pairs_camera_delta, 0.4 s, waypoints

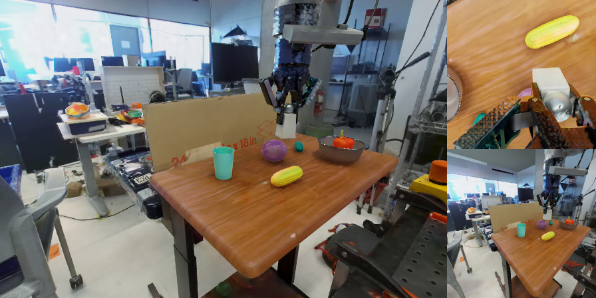R 145 -69 506, 0 95 32, -97 7 -22, 31. Camera 238, 0 -94 -34

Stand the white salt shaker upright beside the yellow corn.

position x=-77 y=+70 z=-86 rotation rx=+0.9 ry=+5.7 rz=+1.2 grip=-31
